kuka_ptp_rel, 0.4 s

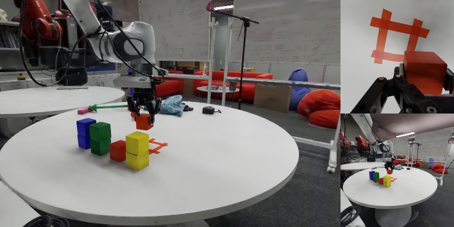R joints -1 22 -5 -121 3 144 -23, 575 -62 84, -1 -1 -100, -25 97 -1, 50. Camera 14 -579 322, 79 56 -26, 58 -81 0

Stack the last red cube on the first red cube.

PTP_REL {A1 -0.15, A2 -7.64, A3 -1.99, A4 -9.99, A5 -0.36, A6 2.08, A7 4.43}
GRIP(10.2)
